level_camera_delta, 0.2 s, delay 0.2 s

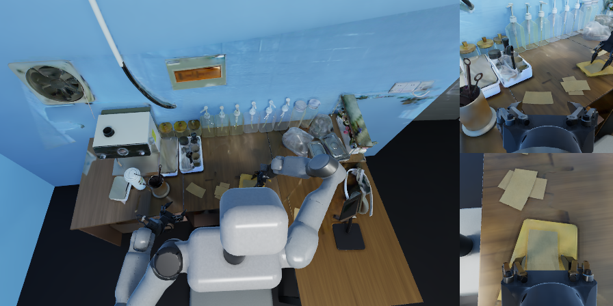R 159 1464 594, -41 91 0, 0 0 100, 70. L -259 1301 397, 38 57 73, 89 0 -46, 89. Camera 1485, 1 87 49, 100 -1 0

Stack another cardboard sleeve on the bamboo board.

R465470494500505502506 L500500500500500500500
